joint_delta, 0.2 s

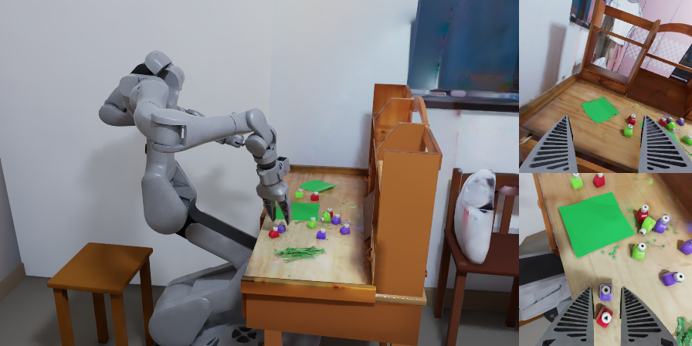R joints -5 -78 -86 -131 61 -62 25, 438 -176 49, 17 33 -93, 90 -43 1, 47. L joints 157 2 -14 -168 -36 26 8, 361 253 148, 93 -2 -37, 11 -94 31, 119. Camera 518 -1770 795, -9 94 -34, 100 10 0

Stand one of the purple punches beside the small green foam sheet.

R482506490510490517489501 L500500500500500500500499
